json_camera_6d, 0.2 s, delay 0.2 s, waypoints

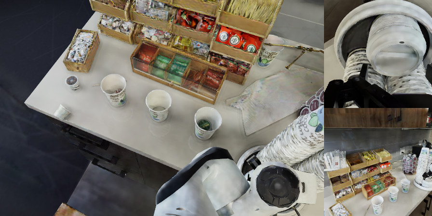R 311 211 732, 35 24 91, -55 -73 40, 87. Camera 848, 0 -47 -88
{"arm": {"position": [0.311, 0.211, 0.732], "rotation": [-0.761, 0.636, 0.125, -0.548, -0.735, 0.399], "gripper": 0.087}}

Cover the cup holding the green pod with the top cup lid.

{"arm": {"position": [0.310, 0.214, 0.738], "rotation": [-0.763, 0.636, 0.115, -0.552, -0.733, 0.396], "gripper": 0.088}}
